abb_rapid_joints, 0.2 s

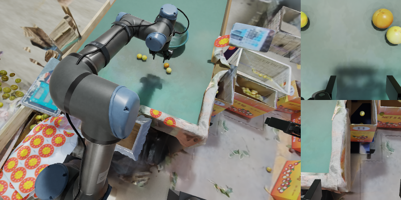R joints -73 -54 -111 -76 82 16, 377 -367 826, 49 1 -87, -3 -100 -2, 87. L joints -97 -128 -66 -74 90 -4, 730 86 538, 3 -1 -100, -5 -100 1, 58. Camera 146 36 1240, 40 3 -91, 28 -95 9
T_ROB_R: MoveAbsJ [-73.1,-54.2,-111.0,-76.1,82.3,16.0], vmax, fine, tool0;
T_ROB_R: g_MoveTo 87.4;
T_ROB_L: MoveAbsJ [-96.6,-128.4,-65.9,-73.7,90.0,-4.3], vmax, fine, tool0;
T_ROB_L: g_MoveTo 58.0;

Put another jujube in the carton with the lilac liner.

T_ROB_R: g_MoveTo 87.5;
T_ROB_L: MoveAbsJ [-98.3,-138.7,-53.7,-76.9,90.2,-16.3], vmax, fine, tool0;
T_ROB_L: g_MoveTo 57.8;
